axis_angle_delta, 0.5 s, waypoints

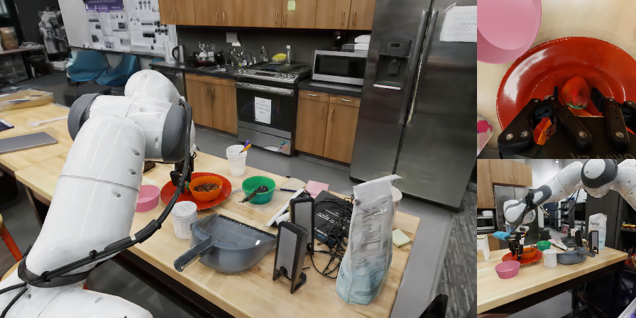R 655 314 28, 0 0 -100, 98 18 0, 57. Camera -122 -336 623, 79 43 -44, 46 -89 -3

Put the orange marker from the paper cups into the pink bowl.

position: 1.2 -1.2 8.1; rotation: -0.19 -0.87 0.45 4.9; gripper: 5.7
